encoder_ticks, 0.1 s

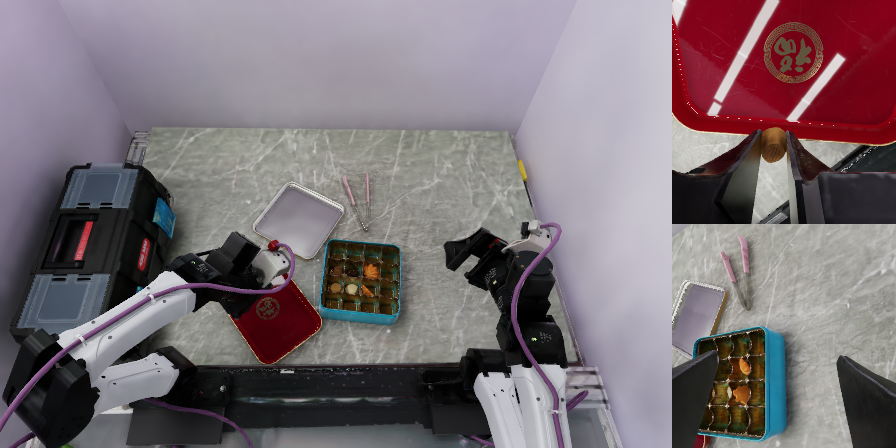R joints -2 23 33 -32 -5 30, 221 -280 216, 92 6 -38, -14 -86 -49, 89. L joints -37 63 39 -44 2 13, 166 181 85, 27 -26 -93, -77 -64 -4, 20. Camera -172 13 979, 52 -3 -86, -1 -100 3
2024,2314,2419,1681,1987,2385,89,1629,2766,2492,1543,2074,2199,20

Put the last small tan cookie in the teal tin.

2024,2314,2419,1681,1987,2385,89,1498,2899,2646,1505,1991,1862,0
